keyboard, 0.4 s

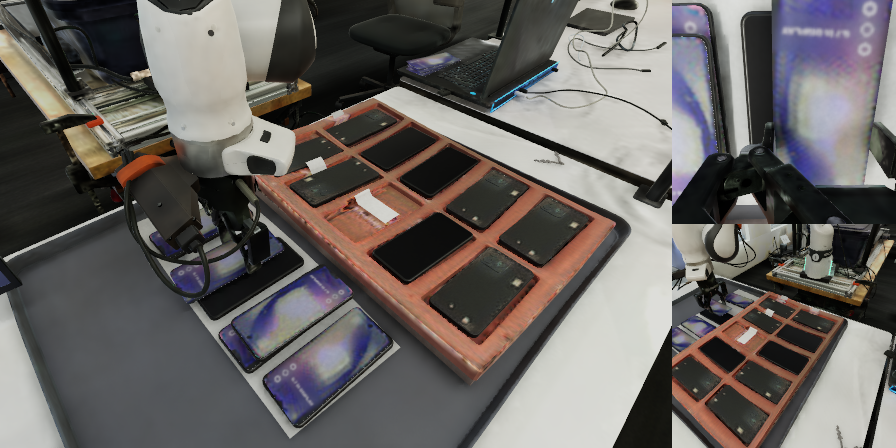R -134 423 377, -1 100 1, -66 -2 75, 69. Camera 466, 1 69 72, 100 -2 0

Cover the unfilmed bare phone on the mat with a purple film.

> f1 x10
